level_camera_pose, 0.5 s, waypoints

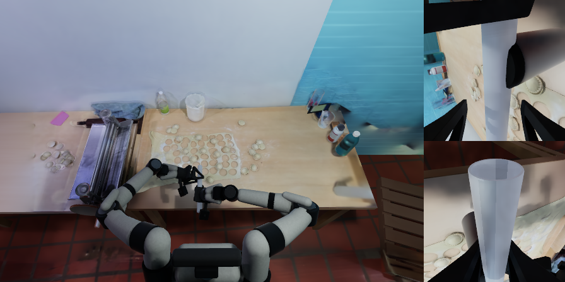R -65 1123 413, -35 90 25, -93 -36 -3, 24. L -70 1113 503, 80 60 2, -60 80 -1, 54. Camera 1270, 0 84 55, 100 0 0
R484781353465590525407464497024 L482778376580560502440580499054

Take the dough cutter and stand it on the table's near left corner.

R484781353465590525407464497000 L485780375579561501439579498055
